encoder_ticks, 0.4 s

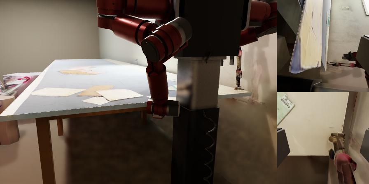R joints 155 -123 117 116 87 140 -76, 298 -434 169, -3 -3 -100, 3 -100 3, 78. L joints -17 -113 113 -92 57 -49 -90, 106 119 20, 79 -60 -11, 9 -7 99, 78. Camera -811 572 273, 92 -32 -21, -32 -95 0
3816,647,3382,3372,3034,3643,1184,78,1855,767,3329,999,2693,1485,1029,78

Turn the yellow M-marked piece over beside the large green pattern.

3816,647,3382,3372,3034,3643,1184,77,1851,763,3333,1000,2696,1491,1027,78
